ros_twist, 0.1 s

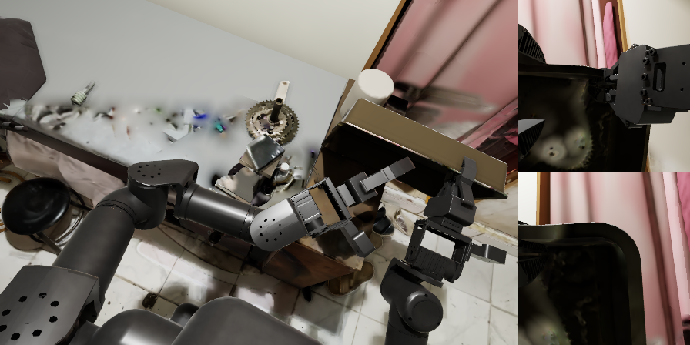R 596 -302 271, 98 -1 21, 21 8 -97, 2. L 537 -185 251, 76 -64 15, 20 1 -98, 61. Camera 133 39 826, 40 9 -91, 39 -92 9

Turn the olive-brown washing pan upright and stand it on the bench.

right_twist: {linear: {x: 0.000, y: 0.000, z: 0.000}, angular: {x: 0.00, y: 0.00, z: 0.00}}
right_gripper: {position: 0.000}
left_twist: {linear: {x: 0.110, y: -0.101, z: 0.030}, angular: {x: 0.00, y: 0.00, z: 0.00}}
left_gripper: {position: 0.060}
